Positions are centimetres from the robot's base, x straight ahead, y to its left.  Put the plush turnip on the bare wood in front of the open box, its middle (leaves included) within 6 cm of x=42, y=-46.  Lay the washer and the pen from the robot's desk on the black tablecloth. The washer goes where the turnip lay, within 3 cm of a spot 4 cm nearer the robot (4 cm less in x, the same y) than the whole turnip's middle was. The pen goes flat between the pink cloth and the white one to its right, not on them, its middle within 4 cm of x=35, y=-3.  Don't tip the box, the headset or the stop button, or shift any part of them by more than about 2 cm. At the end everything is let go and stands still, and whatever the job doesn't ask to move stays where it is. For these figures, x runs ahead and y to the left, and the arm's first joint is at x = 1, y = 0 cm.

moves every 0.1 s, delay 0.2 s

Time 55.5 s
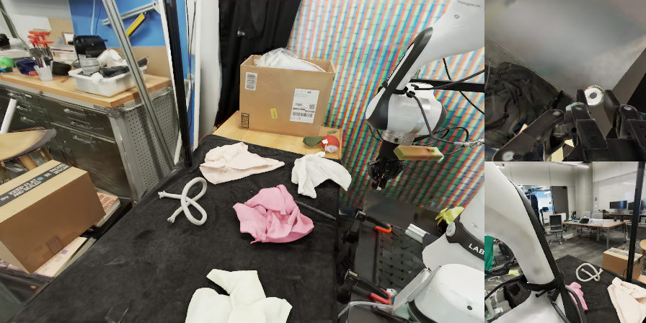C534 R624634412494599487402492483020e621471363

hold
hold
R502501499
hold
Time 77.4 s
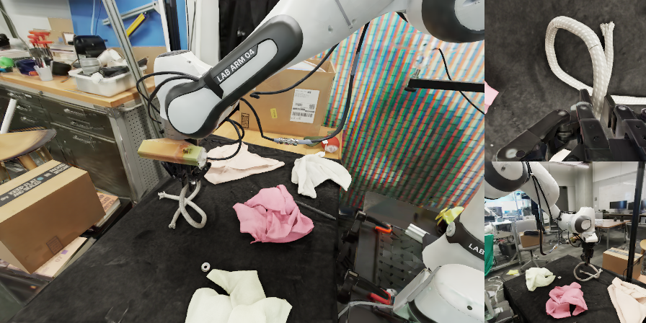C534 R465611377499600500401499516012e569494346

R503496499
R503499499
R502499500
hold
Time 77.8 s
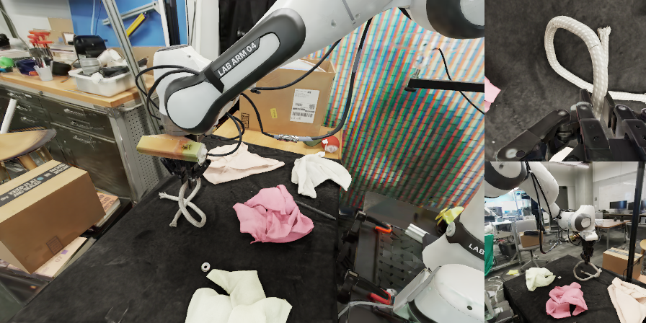C534 R465610377500600500401500516012e570494346

hold
hold
hold
hold
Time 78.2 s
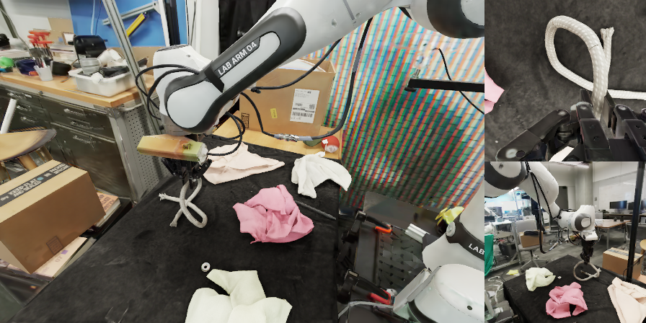C534 R466609377501600500401501516012e570493346

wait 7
R500505501500495500490
R500509501500490500490
R501513502500485500490
R501517502500482500490
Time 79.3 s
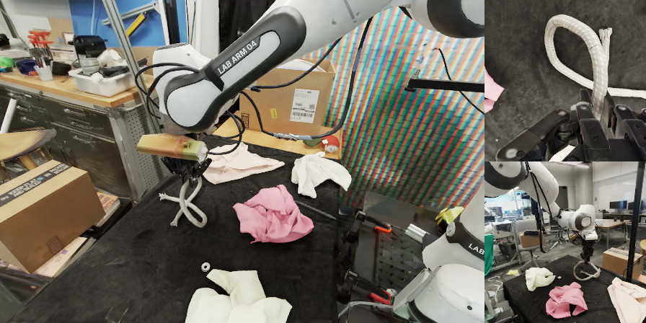C534 R466609377501600500401501515012e570494346

R499514502499486501528
R498511501499491502528
R496507500499495502527
R495505500499496503518
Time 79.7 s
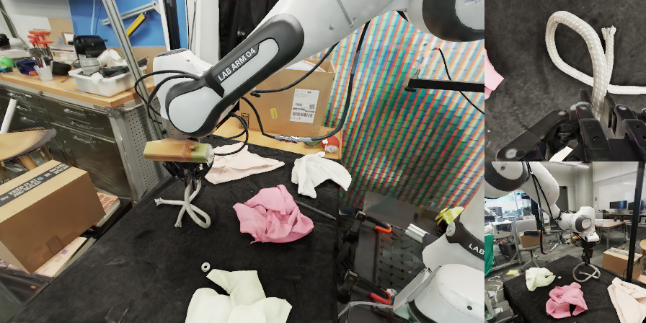C534 R467612378503600501400503503022e569494346

R494504499499497503509
R494504500499497503500
R495504500499498502500
R497504500
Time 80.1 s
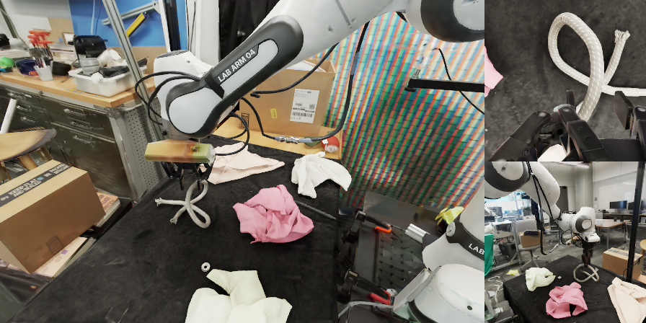C534 R467612378502600500400502501040e569495347

R498503500
hold
hold
hold
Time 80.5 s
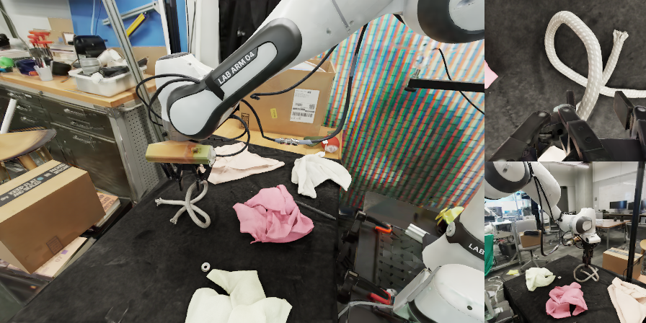C534 R466614378501600500400501499040e569495348

R500485499
R499471499
R497466501500494500500
R497466501499488498500
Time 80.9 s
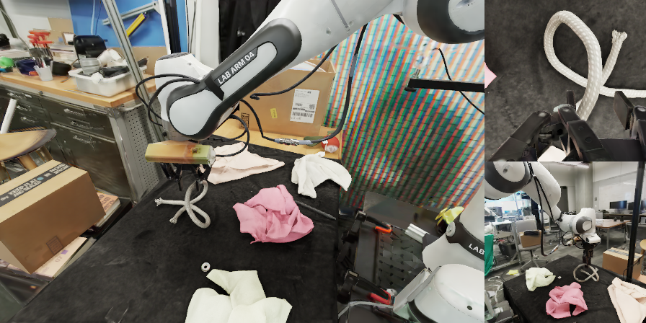C534 R465612378499600500400499499040e569495348

R497475502499482497500
R497484503499479497500
R495493505499476497500
R493499506499475496500
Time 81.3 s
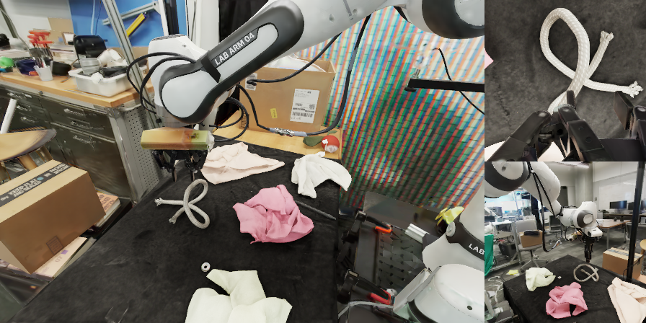C534 R462604379498600499401498484040e570495348

R490502507499475496500
R488504508499475496500
R487504508499474496500
R487504508499474496500
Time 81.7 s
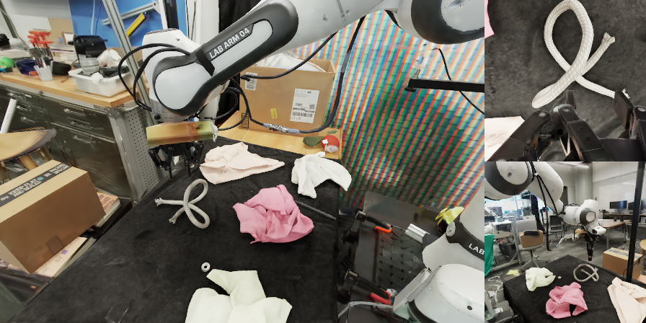C534 R459603380499600498409498459040e568498350

R487504507500474497500
R488504507500474497500
R489505507500474497500
R490506506500474497500
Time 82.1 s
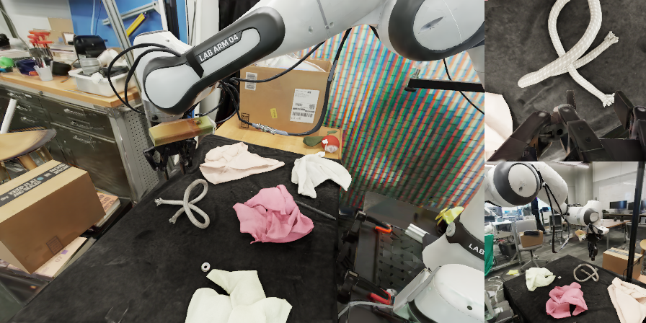C534 R455605382501600497423499437040e564504353

R488511508499475496500
R486516509499475496500
R485523509500476496500
R485528509500478496500
